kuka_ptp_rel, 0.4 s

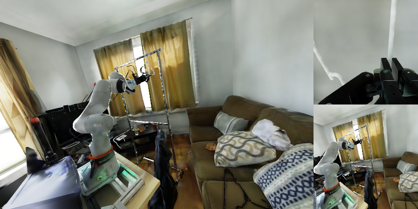R joints 24 37 17 -63 -112 73 4, 722 157 1136, 39 -89 23, 8 -22 -97, 6. Camera -145 -663 1023, 72 67 -20, 64 -74 -18

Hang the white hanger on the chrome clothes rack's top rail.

PTP_REL {A1 -0.34, A2 -0.66, A3 0.13, A4 -2.36, A5 0.50, A6 -0.29, A7 1.63}
GRIP(0.0)
